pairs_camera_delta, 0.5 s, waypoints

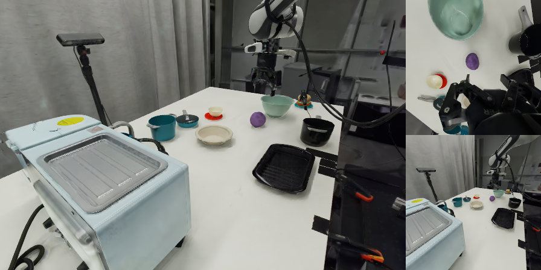R 262 -175 886, 6 89 45, 51 36 -78, 88. Camera 427, -2 -89 -47

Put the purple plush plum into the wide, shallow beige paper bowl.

position x=-8 y=+14 z=+39 rotation rx=+0.3 ry=-6.7 rz=-1.2
